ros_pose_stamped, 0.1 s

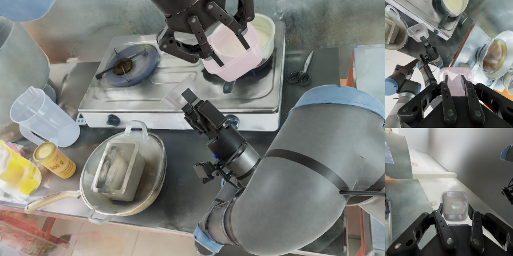R 414 229 346, 42 63 65, -33 -57 76, 64. L 336 75 540, 10 -29 -95, 47 -83 30, 36. Camera 11 -23 843, 51 34 -79, 20 -94 -27
right_pose: {position: {x: 0.4141, y: 0.2293, z: 0.3464}, orientation: {x: 0.128, y: 0.395, z: 0.876, w: 0.245}}
right_gripper: {position: 0.0640}
left_pose: {position: {x: 0.3359, y: 0.0746, z: 0.5405}, orientation: {x: 0.956, y: 0.247, z: 0.012, w: 0.156}}
left_gripper: {position: 0.0363}

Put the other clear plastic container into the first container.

right_pose: {position: {x: 0.4135, y: 0.2195, z: 0.3431}, orientation: {x: 0.136, y: 0.370, z: 0.891, w: 0.227}}
right_gripper: {position: 0.0636}
left_pose: {position: {x: 0.3359, y: 0.0744, z: 0.5404}, orientation: {x: 0.956, y: 0.247, z: 0.012, w: 0.156}}
left_gripper: {position: 0.0368}
